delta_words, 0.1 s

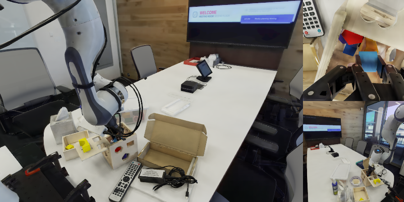R -180 529 645, 16 97 15, -83 5 56, 30. Camera 636, -1 45 89, 100 2 0

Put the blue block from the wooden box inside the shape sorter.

R left 2 down 8 away 4 cw 1 tipleft 1 close 30
